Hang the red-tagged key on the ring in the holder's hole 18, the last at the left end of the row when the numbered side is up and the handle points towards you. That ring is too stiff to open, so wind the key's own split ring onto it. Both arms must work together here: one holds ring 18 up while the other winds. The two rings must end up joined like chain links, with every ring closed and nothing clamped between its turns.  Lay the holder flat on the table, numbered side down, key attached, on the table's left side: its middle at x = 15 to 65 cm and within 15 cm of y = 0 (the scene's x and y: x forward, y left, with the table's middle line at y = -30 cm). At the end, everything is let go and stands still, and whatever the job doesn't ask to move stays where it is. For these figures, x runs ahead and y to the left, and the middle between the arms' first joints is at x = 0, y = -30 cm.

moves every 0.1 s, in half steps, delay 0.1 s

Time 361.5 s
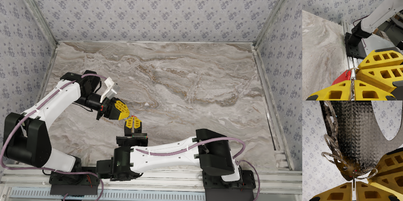C561 R482676330501512599400492502003 L479675331593520470482453413001

hold
hold
hold
hold
hold
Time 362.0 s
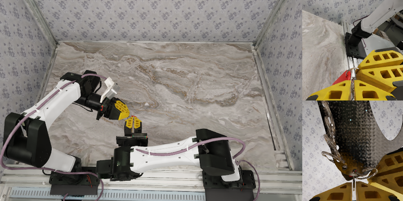C561 R482676330501512599400492502003 L479675331593520470482453413001

hold
hold
hold
hold
hold
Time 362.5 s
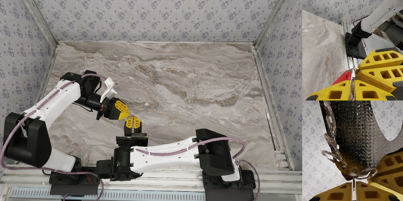C561 R482676330501512599400492502003 L479675331593520470483453413001

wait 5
R500500500
R499500502
R497500501
hold
R496500500
R495500502
R493500501
R493498501
R493500501
R493500501
R493498501
R493498501
R493500501
R493500501
R493500501
